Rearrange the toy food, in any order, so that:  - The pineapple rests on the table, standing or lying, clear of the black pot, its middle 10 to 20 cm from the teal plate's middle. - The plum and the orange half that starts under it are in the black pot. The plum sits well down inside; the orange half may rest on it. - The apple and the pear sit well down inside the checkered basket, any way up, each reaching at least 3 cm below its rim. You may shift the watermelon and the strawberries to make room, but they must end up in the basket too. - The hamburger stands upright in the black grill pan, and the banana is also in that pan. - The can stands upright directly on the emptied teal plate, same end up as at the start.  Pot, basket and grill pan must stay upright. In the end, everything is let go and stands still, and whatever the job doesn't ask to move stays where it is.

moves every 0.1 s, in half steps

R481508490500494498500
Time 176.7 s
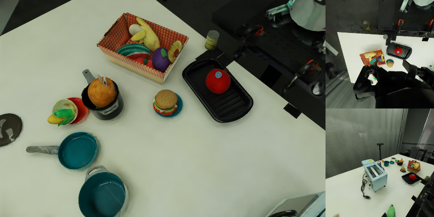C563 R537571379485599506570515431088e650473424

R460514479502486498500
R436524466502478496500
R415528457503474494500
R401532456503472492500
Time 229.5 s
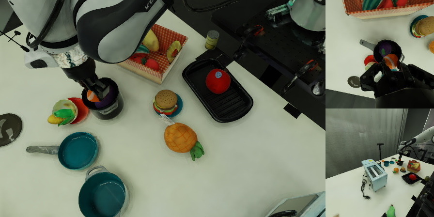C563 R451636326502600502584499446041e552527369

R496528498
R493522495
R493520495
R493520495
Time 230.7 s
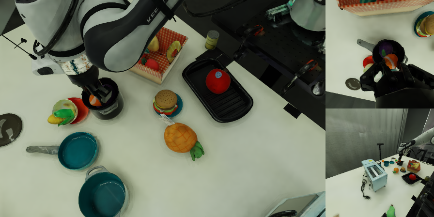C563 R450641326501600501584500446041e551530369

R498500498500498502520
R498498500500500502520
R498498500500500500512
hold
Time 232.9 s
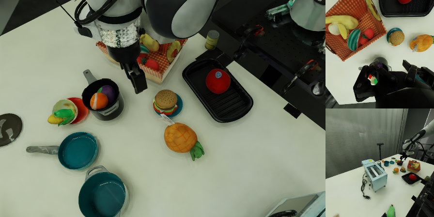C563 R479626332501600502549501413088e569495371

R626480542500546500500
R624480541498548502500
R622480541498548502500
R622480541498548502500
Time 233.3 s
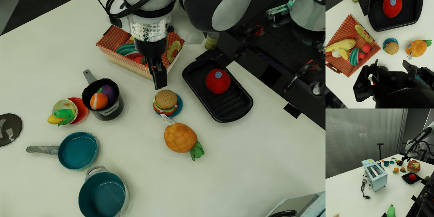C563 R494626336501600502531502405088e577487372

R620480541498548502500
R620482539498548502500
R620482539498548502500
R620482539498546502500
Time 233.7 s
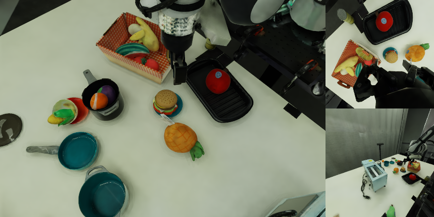C563 R508626340501600502512502401088e585480375

R618484539498544502500
R618486537498542502500
R616488538498542502500
R612494538498542502500
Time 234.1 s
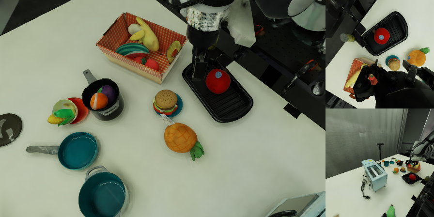C563 R523626343501600502494502400088e592476378

R610498538498544502500
R598504536498544502500
R589510533500544502500
R561504526500532500500
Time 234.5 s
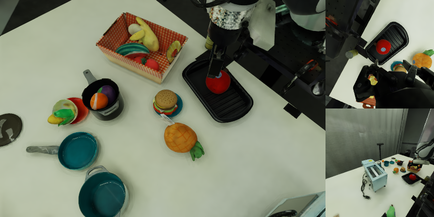C563 R535629347501600502477502403088e597473381

R550508520500532500500
R540510517498532502500
R532506516498528502500
R531512514498528502500
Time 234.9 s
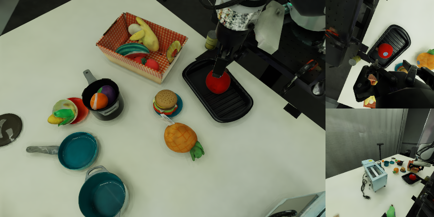C563 R540631348501600502467502406088e597473381

R525516511498528500500
R523518509498526500500
R519520506500526500500
R519524506500524500500
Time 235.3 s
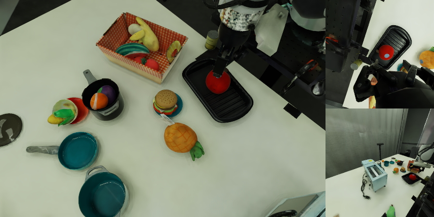C563 R541632349501600501459501409088e597473380

R518526504500524500500
R518526504500524500500
R515520506500520500500
R513514508500516500500
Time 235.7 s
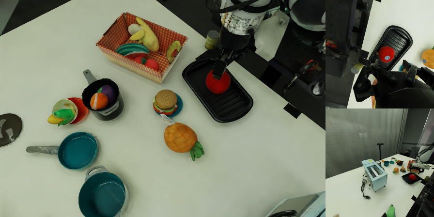C563 R543635349502600501453501412088e596474378

R509510507500512500500
R507506507500512502500
R507504507500512502500
R509504507500510500500
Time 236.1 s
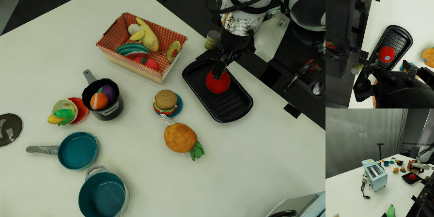C563 R543636349501600501451501413088e596475377

R509504507500508500500
R508502503
hold
hold
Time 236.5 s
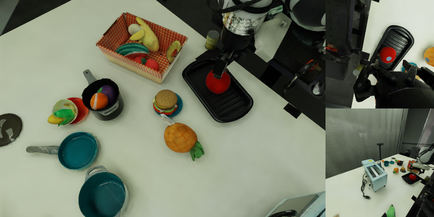C563 R544636350501600501448501414088e596475377

hold
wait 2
R498512498
R498526498
R498548500500502500500
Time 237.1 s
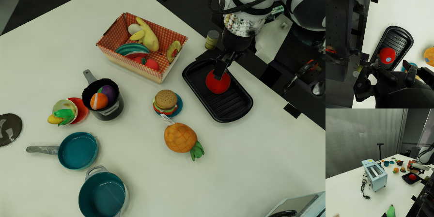C563 R544637349501600500447500415088e595475376

R496566503
R491576507
R485574506
R481566504
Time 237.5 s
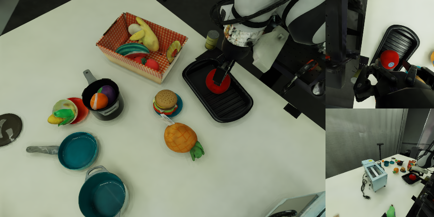C563 R546646349500600501445501416088e588480371

R482556500
R482546498
R482538498
R484532498
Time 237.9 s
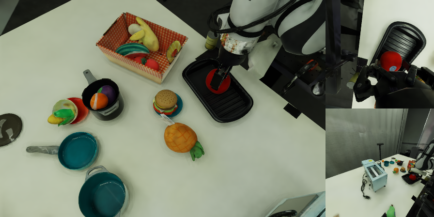C563 R546652350501600501445501416088e583485368

R484528498
R486526498
R486524500
R486518500
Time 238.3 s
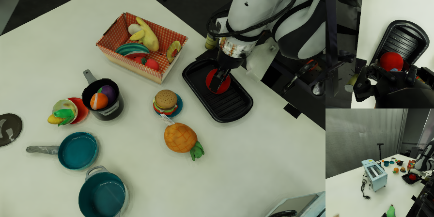C563 R545655349501600501445501416088e580488367

R486514500
R486510500
R486506498
R486506498
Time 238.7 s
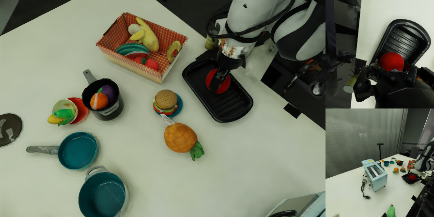C563 R545655349501600501446501416088e579489367

R486506500
R488504501500496500460
R492502501500498498460
R498500500500498498460
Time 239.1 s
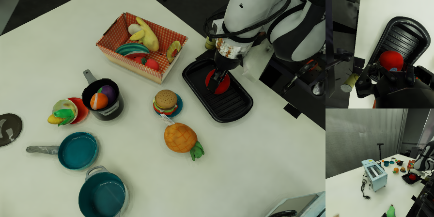C563 R543656349500600501447501415072e578489367

R500500500500500498460
R502498500500500498460
R502498500500500498460
R502484500500500498460
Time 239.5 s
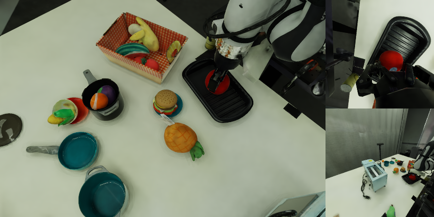C563 R543656349501600501447501415069e579488367

R502470500
R502424500
R500380502500498496490
R491340507497498492490
R489318511495496489490
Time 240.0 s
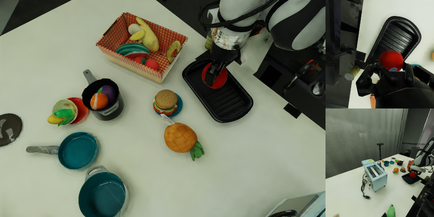C563 R538644350502600501449502414069e587482370

R504356513495500489490
R492374529495502489490
R479390540496502487490
R462408546497502488490
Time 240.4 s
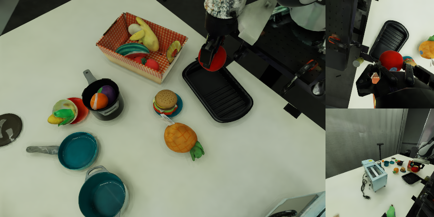C563 R533626353506600498450502413069e597472383

R448420546497502488490
R438436545497500488490
R434448546499498490490
R430460548501496490490
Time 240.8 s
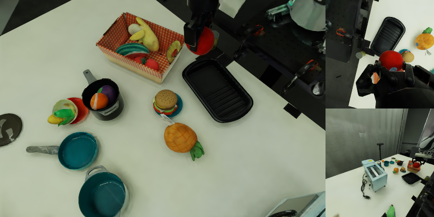C563 R522617359511599495450501414069e598471389

R428468548501496490490
R423478549503498490490
R420484549503498490490
R418492546501498490490
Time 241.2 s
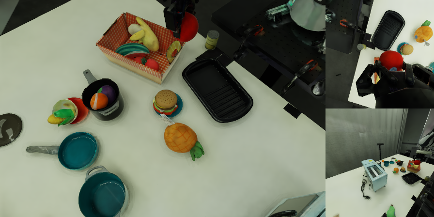C563 R511612366513599495451502413069e593472389

R418496546501498488490
R422502543501498488490
R429506538501498488490
R451506524501500490490
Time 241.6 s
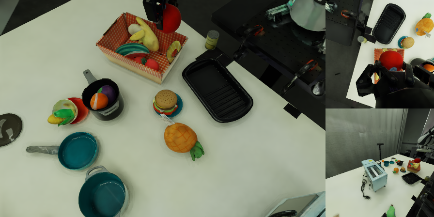C563 R500612373517598494452503412069e586476386

R464518518501500490490
R474524511501500490490
R479528509501500490490
R481526510499500492490
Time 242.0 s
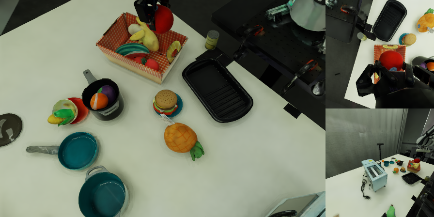C563 R495615375519598494453504412069e580480384

R483522508499500492490
R487518504499500492490
R490514503501500492490
R490512501501500494490
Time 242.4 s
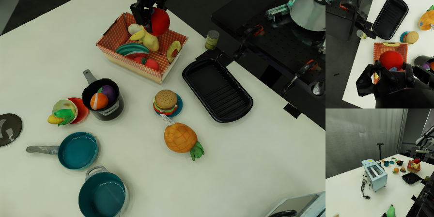C563 R493619377521598494453504412069e576483383

R490510501499500494490
R494508499499500494490
R496504500
hold
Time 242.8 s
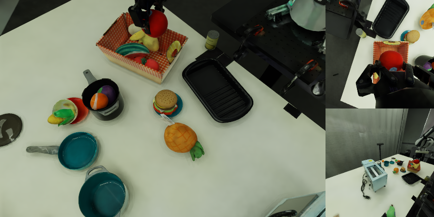C563 R491620377522597493454504411069e574485383

R502496496
R503494494
R504494497
R502494496
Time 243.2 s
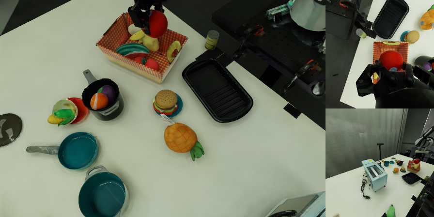C563 R491620377523597493454504411069e574485382

R502496498
hold
hold
hold
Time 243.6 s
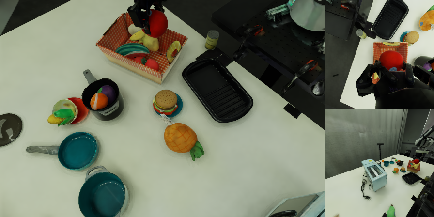C563 R492620377524597493454505411069e573486382

hold
R506522501
R512546499502504500490
R518572498
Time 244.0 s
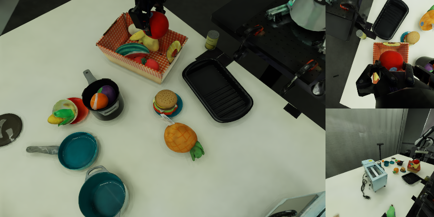C563 R493622376525596493454505412069e572487382

R520592498
R518596498
R516592500
R514580500
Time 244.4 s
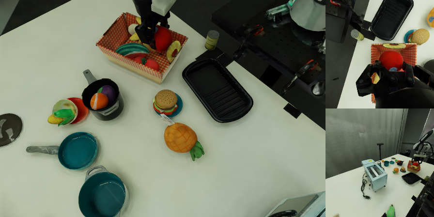C563 R496635375527596493451507413069e568492379

R510566501499498506490
R508554503499498506490
R505542505499498506490
R503534504499496508490
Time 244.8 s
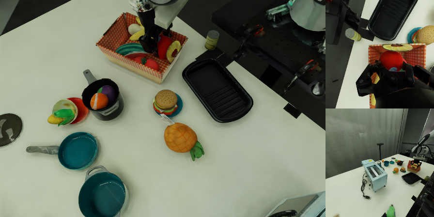C563 R498643375527596493450508414069e565496378

R501528504499496508490
R501524504499494508490
R501522504499494506490
R501522506497496506490
